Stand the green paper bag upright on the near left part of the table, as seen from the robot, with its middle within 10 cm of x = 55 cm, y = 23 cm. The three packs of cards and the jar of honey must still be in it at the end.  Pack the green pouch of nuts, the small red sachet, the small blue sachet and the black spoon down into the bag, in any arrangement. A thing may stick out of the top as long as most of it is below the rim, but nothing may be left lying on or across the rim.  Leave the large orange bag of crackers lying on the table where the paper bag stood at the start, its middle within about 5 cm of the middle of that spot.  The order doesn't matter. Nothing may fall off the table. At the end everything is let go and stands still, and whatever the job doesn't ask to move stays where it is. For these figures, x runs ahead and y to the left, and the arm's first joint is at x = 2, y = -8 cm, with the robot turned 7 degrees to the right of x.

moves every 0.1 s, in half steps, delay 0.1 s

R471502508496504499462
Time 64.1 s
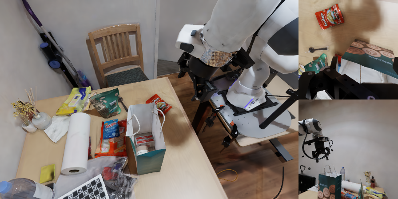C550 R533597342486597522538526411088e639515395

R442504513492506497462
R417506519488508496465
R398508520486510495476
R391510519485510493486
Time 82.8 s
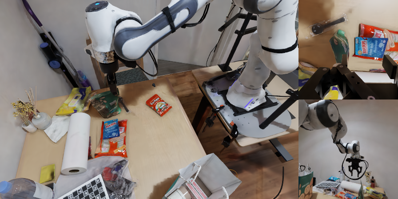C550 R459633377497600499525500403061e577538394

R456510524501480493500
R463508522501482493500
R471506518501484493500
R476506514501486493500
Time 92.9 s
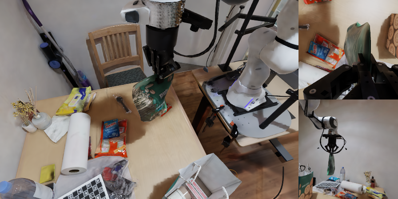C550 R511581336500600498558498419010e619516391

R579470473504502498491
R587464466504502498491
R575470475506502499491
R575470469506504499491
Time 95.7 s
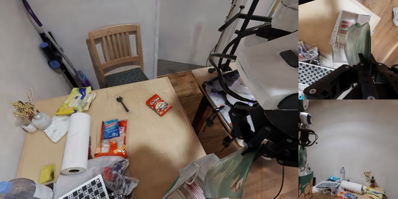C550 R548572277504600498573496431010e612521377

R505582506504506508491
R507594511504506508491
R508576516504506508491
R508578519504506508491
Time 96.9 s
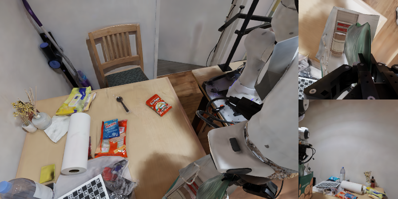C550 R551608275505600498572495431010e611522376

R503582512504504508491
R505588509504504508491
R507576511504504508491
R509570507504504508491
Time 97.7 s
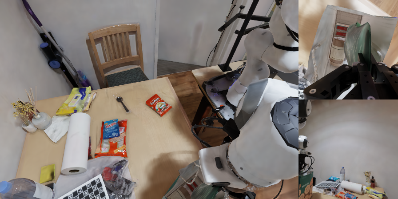C550 R551628275504600499572497430010e607524374

R506532505502502507491
R506528505502502507491
R506526505502502507491
R508524506502502507491
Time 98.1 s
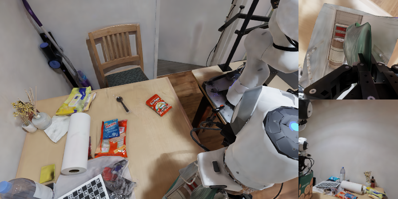C550 R552632275504600499572496431010e605525373

R508524506502502507491
R508520506502504507491
R506514505502504507491
R506510505502502507491
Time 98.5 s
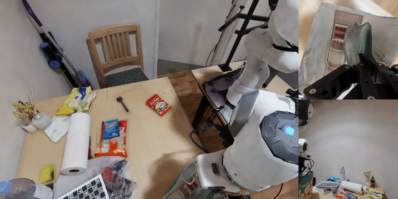C550 R552635275504600499572496430010e604525373

R505506506502502507491
R505506506502502507491
R505506506502502507491
R505504506502502507491
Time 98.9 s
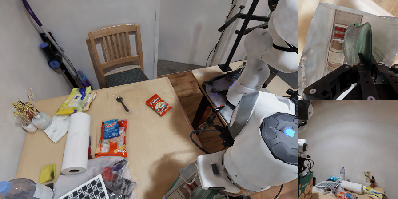C550 R552636274503600499571497430010e604526372

R504500508
R501496508
R501494508
R498494509
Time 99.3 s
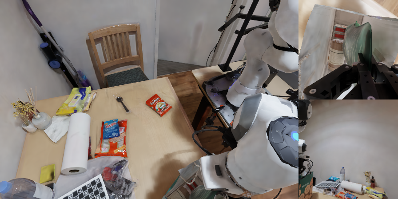C550 R553637274501600499571499430010e605525372

R498494506
R499496504
hold
hold
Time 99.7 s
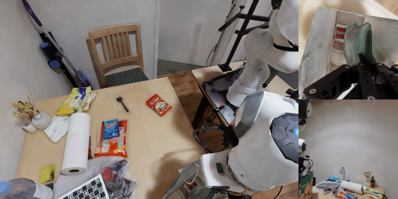C550 R553636275500600500571500430010e606525373

hold
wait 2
R498502499500500500521
R498500499500500500521
R498454499500500500520
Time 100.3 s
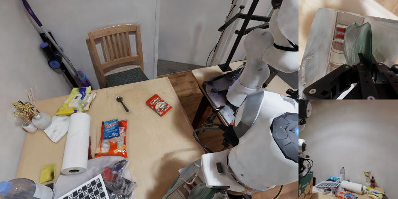C550 R553636275500600500571500430021e607524373

R498408499500500500510
R499368504
R503344512
R496370538502500494500
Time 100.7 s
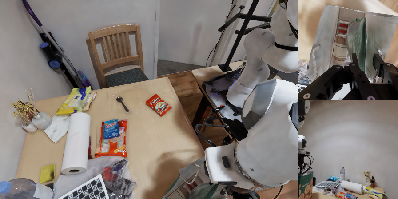C550 R551621275497600499570502428031e611522375

R489404560502500491500
R482438575503500490500
R475472587501500488500
R476496593500500490500
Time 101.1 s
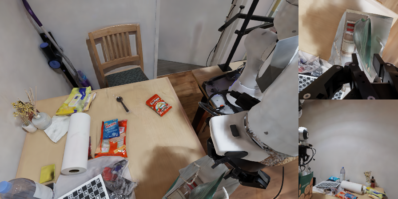C550 R548608282496600499568502427031e617519380

R477510598502502491500
R491512574502500491500
R492510572501500493500
R491508574499500494500
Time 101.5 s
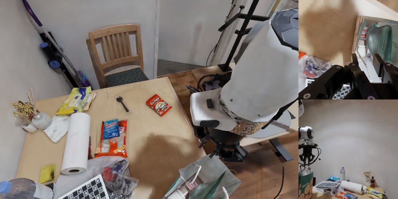C550 R542608296498600501565502424031e621517384

R482508585
R487508569
R484510569496500495500
R482514569495500496500
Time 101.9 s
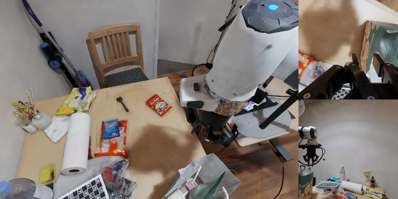C550 R538608307499600502564502423031e624516387

R476518577495502496500
R480516558
R479520560495498496540
R476522560495496496540
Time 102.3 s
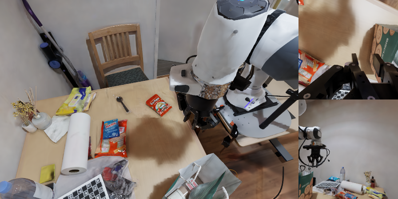C550 R534609317499600502561502421032e626516389

R472526569495496496536
R478522551494496498527
R477528553494494498517
R474532556494492498508
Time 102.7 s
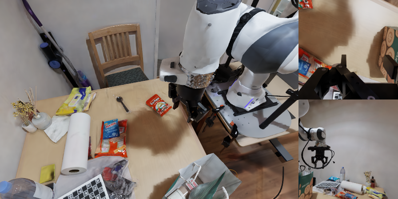C550 R529612327500600502561502421067e627515390

R468536564495492496500
R475530549495492496500
R471534551497492498500
R468540551496492499500
